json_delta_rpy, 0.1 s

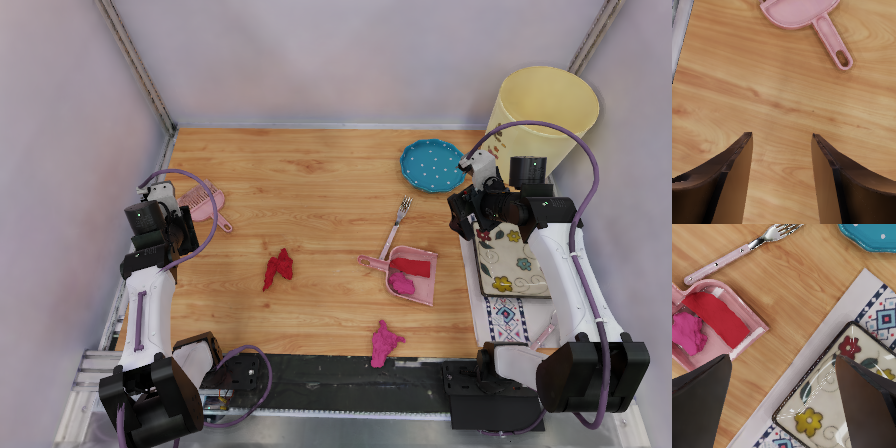R 303 -249 213, 58 40 -71, 61 -79 4, 79. L 271 390 148, 73 19 -66, 26 -97 0, 43. Camera -166 12 966, 51 3 -86, 2 -100 -2

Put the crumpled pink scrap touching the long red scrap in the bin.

{"right": {"position": {"x": -21.4, "y": 16.2, "z": -13.5}, "rotation": {"roll": -1.2, "pitch": 0.8, "yaw": 8.5}, "grip": 0.89}, "left": {"grip": 0.47}}
